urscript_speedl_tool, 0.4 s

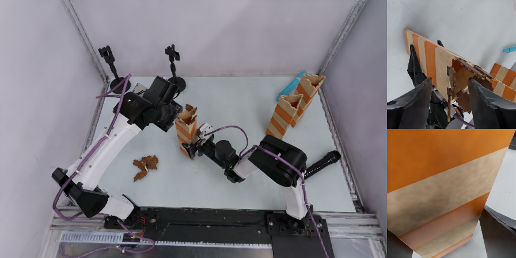R -49 864 499, -73 3 68, 68 0 73, 73. L -95 667 475, 4 78 62, 59 -52 62, 44. Camera 963, -4 85 53, 100 4 0

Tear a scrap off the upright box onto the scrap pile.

speedl(in_tool([0.002, 0.000, 0.000, 0.00, 0.01, -0.01]), a=5) # right
rq_move(56) # right
speedl(in_tool([0.001, 0.000, 0.001, 0.00, 0.01, 0.00]), a=5) # left
rq_move(137) # left
